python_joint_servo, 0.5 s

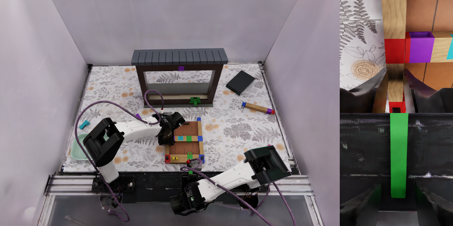R joints 108 96 55 -58 30 110, -21 -51 28, 52 3 -86, 0 -100 -3, 44. L joints -53 99 61 -41 -11 -51, 195 58 27, 26 -3 -97, -1 -100 3, 20. Camera -179 23 949, 51 2 -86, 0 -100 -2
right.servo_j([1.880, 1.668, 0.958, -1.006, 0.526, 1.921])
right.gripper.move(0.044)
left.servo_j([-0.925, 1.726, 1.061, -0.716, -0.191, -0.893])
left.gripper.move(0.020)

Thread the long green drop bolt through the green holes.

right.servo_j([1.889, 1.694, 0.979, -1.028, 0.495, 1.937])
left.servo_j([-0.919, 1.734, 1.048, -0.738, -0.203, -0.881])
left.gripper.move(0.000)
